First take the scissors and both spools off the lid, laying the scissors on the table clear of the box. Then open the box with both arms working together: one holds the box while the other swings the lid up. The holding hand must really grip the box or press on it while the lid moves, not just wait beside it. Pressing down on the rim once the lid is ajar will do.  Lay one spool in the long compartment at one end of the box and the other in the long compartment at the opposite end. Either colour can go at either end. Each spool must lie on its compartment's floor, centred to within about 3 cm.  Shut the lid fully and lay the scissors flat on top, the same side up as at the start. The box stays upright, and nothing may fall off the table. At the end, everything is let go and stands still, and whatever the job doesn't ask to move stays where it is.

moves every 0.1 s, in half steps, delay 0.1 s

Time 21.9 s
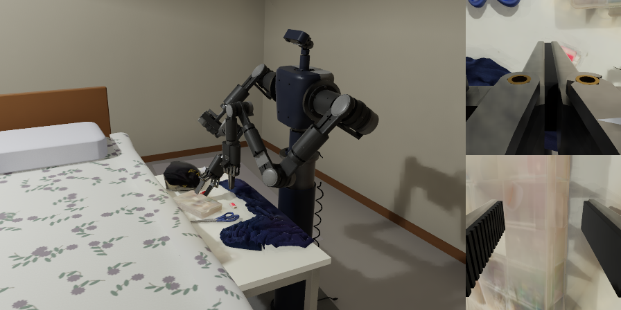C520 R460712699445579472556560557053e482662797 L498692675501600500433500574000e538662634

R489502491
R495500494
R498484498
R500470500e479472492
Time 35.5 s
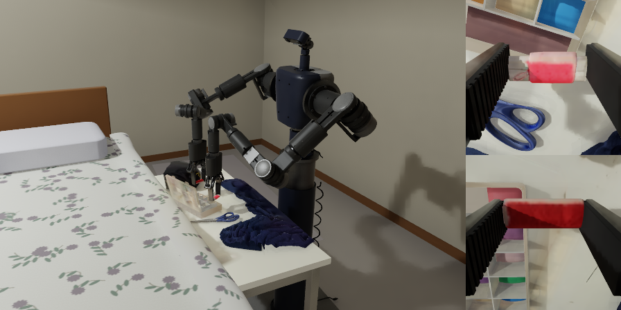C520 R460702712500600499573500568050e465635791 L479705674501600501554499584050e529647617

L480508484498536500490e492478481
L484506485500526502490e494482484
L491502491500514502490e497490488
L497500494498506500490e498494496
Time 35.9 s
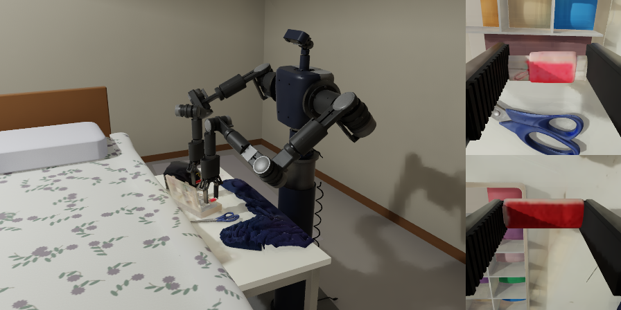C520 R460702712500600499573500568050e465635791 L476706671500600500572500569050e528643614

hold
hold
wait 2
R491502491e501498494
R470506467498500502490e507494471
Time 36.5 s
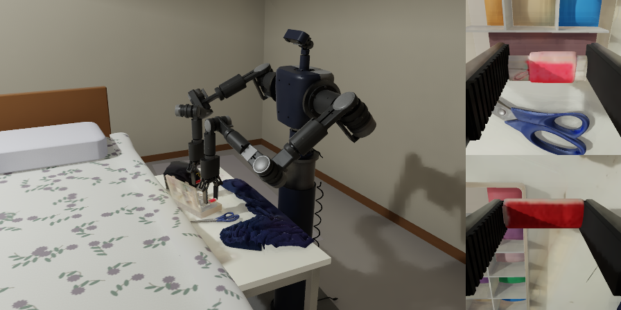C520 R460703712501600500573499568050e466635789 L475706670500600499573500568050e527643613

R452510445e513490450
R450514439e518484436
R459516448e518484440
R476512466500498498490e514488458
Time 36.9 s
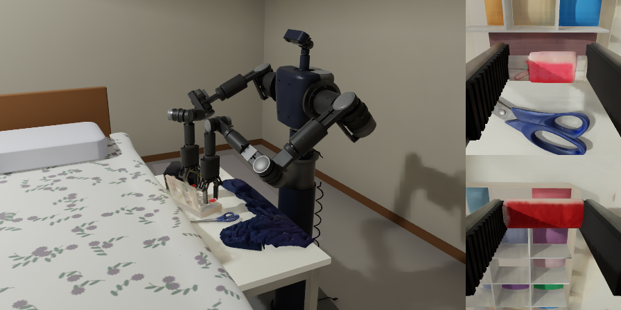C520 R450706703500600499573501568050e467633782 L475706670500600499573500568050e527643613

R493504487e506494481
R500500496
hold
hold
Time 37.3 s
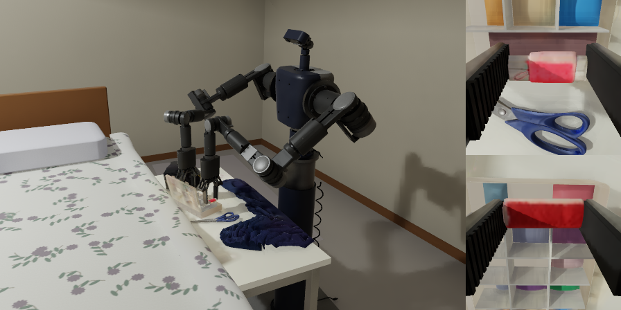C520 R448707700501600499573500569050e469632778 L475706670500600499573500568050e528643613

hold
R498510502500502500490 L500512498
R498518504502504500490 L500522498
R500522502 L502524498e518540518
R500522500 L502524498e523548526
R500520500 L507522509
